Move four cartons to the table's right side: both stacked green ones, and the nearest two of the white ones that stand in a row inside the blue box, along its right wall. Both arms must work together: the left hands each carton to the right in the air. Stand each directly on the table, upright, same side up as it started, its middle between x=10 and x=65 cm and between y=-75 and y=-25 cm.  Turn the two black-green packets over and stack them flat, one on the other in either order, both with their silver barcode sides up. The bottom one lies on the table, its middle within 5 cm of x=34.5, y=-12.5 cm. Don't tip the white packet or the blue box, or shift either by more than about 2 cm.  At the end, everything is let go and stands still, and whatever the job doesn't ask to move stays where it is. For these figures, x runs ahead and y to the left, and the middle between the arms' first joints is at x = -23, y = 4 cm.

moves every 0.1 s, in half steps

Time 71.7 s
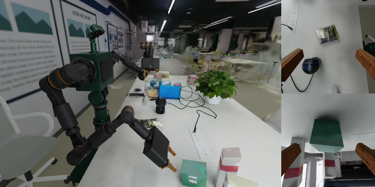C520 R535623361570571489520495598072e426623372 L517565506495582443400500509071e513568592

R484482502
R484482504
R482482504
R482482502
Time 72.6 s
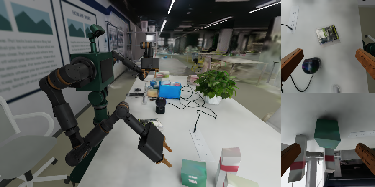C520 R530618361570571489520495598072e426622371 L517565506496582443400500508071e513569593

L541494528498486498500e500508516
L579490562496472496500e495520533
L611488601493456495500e491528549
L631490639491442495500e486536562
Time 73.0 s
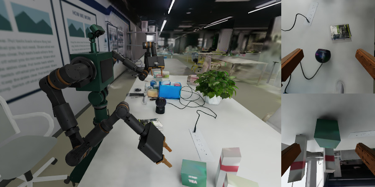C520 R530618361570571489520495598072e426622371 L536562523513579441402503482071e511573600

L637494679492432497500e481540572
L629500720494424497500e476540577
L608506752494418497500e470542581
L574512774494414501500e464540582
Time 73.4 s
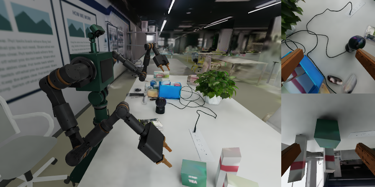C520 R530618361570571489520495598072e426622371 L561563571546576455428503431071e506581616

L537518782494414503500e462534578
L500518773496416502500e459530573
L467518751496420502500e460526564
L448516714494430503500e463520554
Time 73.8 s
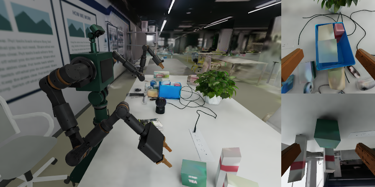C520 R530618361570571489520495598072e426622371 L561566621563576483474500403071e499586629

L441514671494442503500e468516545
L448510624496458500500e477510532
L465506570498476500500e486506518
L487502526500490502500e495502509
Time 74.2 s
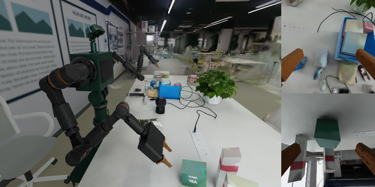C520 R530618361570571489520495598072e426622371 L551568648564577501506496400071e494589636

L498500504
hold
hold
hold
L500508502e492508501
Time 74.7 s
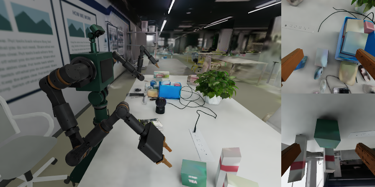C520 R530618361570571489520495598072e426622371 L551568649564577502507497400071e493590637

L505530506e476528504
L505562510502498500500e453554511
L501590514504498502500e427574516
L494610517506498501500e406582520
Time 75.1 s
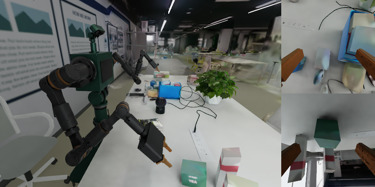C520 R530618361570571489520495598072e426622371 L552582651565576504508498400071e482600639

L484622518506500501500e386582522
L474628519506500503500e372574525
L464622518507500505500e366560528
L453614517507502505500e366544526
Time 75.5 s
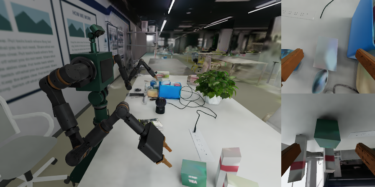C520 R530618361570571489520495598072e426622371 L547606655565576508508503400071e457614644

L451598515506504503500e374530523
L453580511504502504500e389518519
L461560508504502504500e417508517
L474536505e449502509
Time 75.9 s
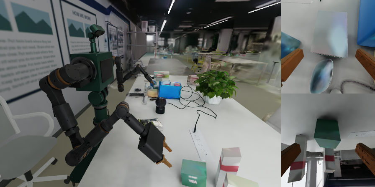C520 R530618361570571489520495598072e426622371 L539621657564576509506506400071e437618647

L488516501e480500504
hold
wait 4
L498498500
L502504500
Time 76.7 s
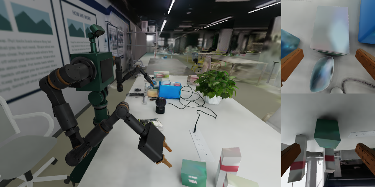C520 R530618361570571489520495598072e426622371 L539621657564576509506507400071e435618648

L508510497
L510512499
L510514501
L506508503
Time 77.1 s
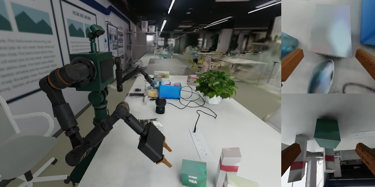C520 R530618361570571489520495598072e426622371 L540624657564576509506507400071e435618647

L503504506
L503504508
L503504506
L506508503500502500500
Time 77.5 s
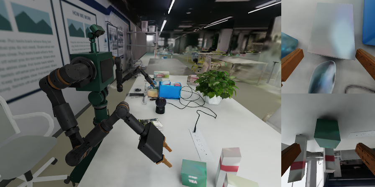C520 R530618361570571489520495598072e426622371 L541625658564576509506506400071e435618647

L512514501
L512516499496504500500
L512516497492506501500
L512516499492508501500
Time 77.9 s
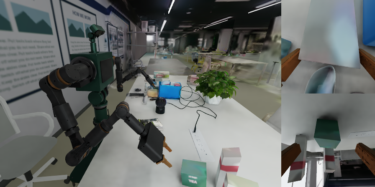C520 R530618361570571489520495598072e426622371 L544628657564577503502503400071e435618647

L514514499492508499500
L514514499492506499500
L512514499492506501500
L508508499496504500500
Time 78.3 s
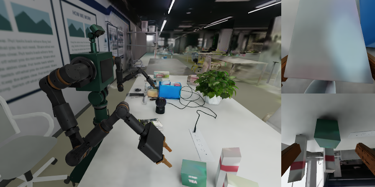C520 R530618361570571489520495598072e426622371 L547632657564577496497497400071e436618648

L502502500498500500494
L500500500500500500494
L500500500500500500487
L500500500500500500494
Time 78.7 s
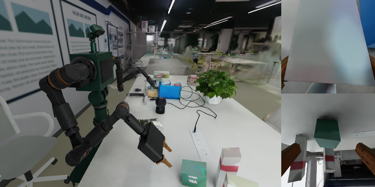C520 R530618361570571489520495598072e426622371 L547631657564577496497497400068e436618648

L500500500500500500487
L500500500500500500494
L500500500500500500494
L500496500500500500494
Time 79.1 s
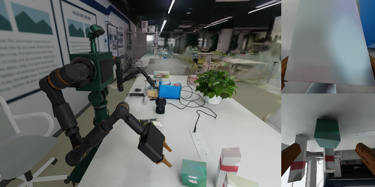C520 R530618361570571489520495598072e426622371 L547631657564577496497497400067e436618648

L502490500500500500504
L504484500
L506478499
L506478501
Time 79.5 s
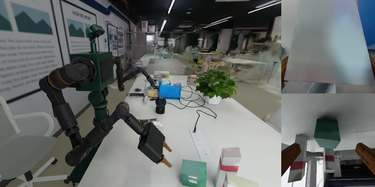C520 R530618361570571489520495598072e426622371 L547629657563577496498496400067e438617650

L506478501
L506478499
L508476499
L504486500
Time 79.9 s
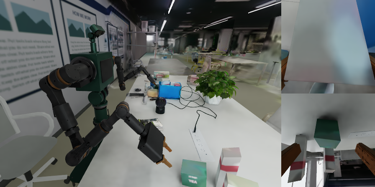C520 R530618361570571489520495598072e426622371 L548624657564577496498496400067e441615651

L502494500
hold
hold
L504492500e508500499
L514472495e533498493
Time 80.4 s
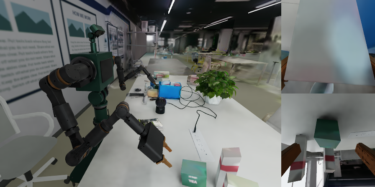C520 R530618361570571489520495598072e426622371 L549623657563577496497497400067e444614651

L525442489e567492483
L533412485502496498500e598484476
L536388480502494498500e618472470
L530372479500494498500e629454467
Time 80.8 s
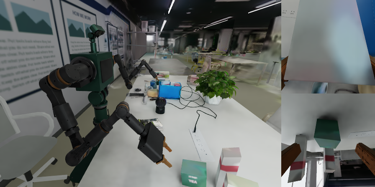C520 R530618361570571489520495598072e426622371 L554605654562578499501498400067e463610646

L520360480500494496500e631440464
L510358481500494496500e623428465
L500366482498494496500e609420469
L490384485498494496500e588424473
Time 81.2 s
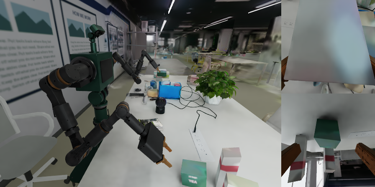C520 R530618361570571489520495598072e426622371 L554578650563578501505497400067e486596640

L489410489500496496500e564438479
L493444493e537460486
L498476496e514484495
L500494498
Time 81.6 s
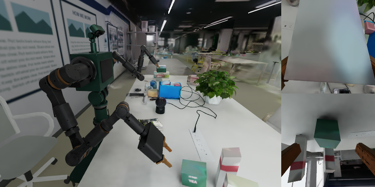C520 R530618361570571489520495598072e426622371 L553568649563577502507497400067e494588637

hold
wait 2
L507502485500504500500e501502494
L523508445500518502500e508504481
L541518387502538504500e514508462
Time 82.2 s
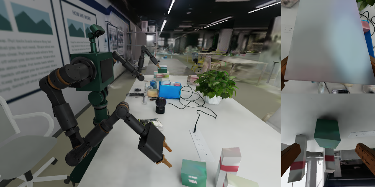C520 R530618361570571489520495598072e426622371 L556569640563578496497498400067e495589634

L549524330504556504500e518510444
L542528281502570504500e523510429
L522528240500582504500e523508415
L491526215500588502500e522506405
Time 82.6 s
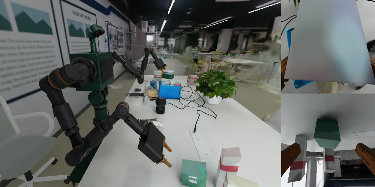C520 R530618361570571489520495598072e426622371 L563575591550579466445499416067e500590618

L451520203498590502500e520502397
L414512209498592502500e515496396
L382504231496588500500e511492396
L361498265496580500500e504492403
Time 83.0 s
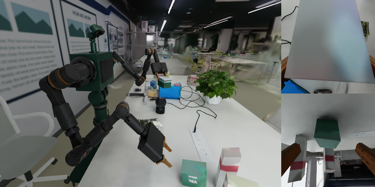C520 R530618361570571489520495598072e426622371 L547577539522579442408497461067e503590600

L358496308496572500500e501488411
L368494353496560498500e499488428
L395494398496542500500e496490446
L436496444498524500500e497494466
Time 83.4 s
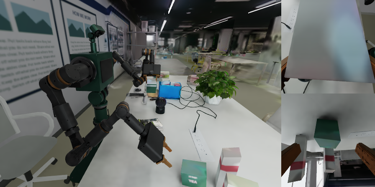C520 R530618361570571489520495598072e426622371 L518576505494577436400497506067e503588584

L476498480500510500500e499496486
L496500496
hold
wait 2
R506500517502496502500e509500507
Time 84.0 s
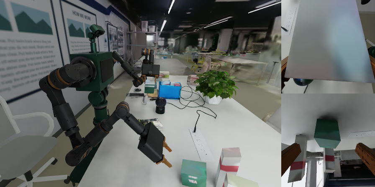C520 R530618361569571489520495598072e427622372 L517576503492577437400497509067e503587583

R523500564508482503500e535500525
R541490624517464504500e563498546
R551472686522446504500e591490567
R550442732524428500500e611478585
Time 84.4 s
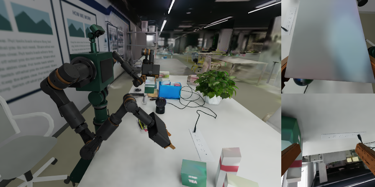C520 R538614392565573521488483598072e441620382 L517576503492577437400497509067e503587583

R531410766521414494500e623462598
R501378779519404488500e621444606
R463358769514398480500e616430609
R432352740509398475500e599420606
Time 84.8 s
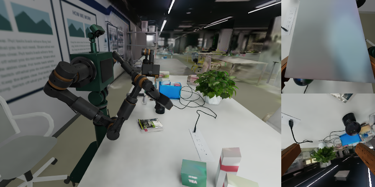C520 R534589449538562569425478562072e464609403 L517576503492577437400497509067e503587583

R410362702505404471500e580418598
R405384654501418472500e561426584
R417416607500438478500e539440564
R448450560501464486500e520464538
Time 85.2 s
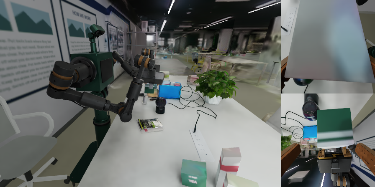C520 R517568479507557582401493513072e476595419 L517576503492577437400497509067e503587583

R480480522501488494500e507488513
R496496504
hold
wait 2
R502506500500494504500
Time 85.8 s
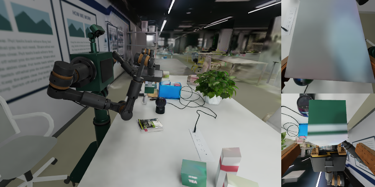C520 R515566481505557582401495509072e477594421 L517576503492577437400497509067e503587583

R504510500503490506500
R505512506502492504500
R503514510500492504500
R501514514
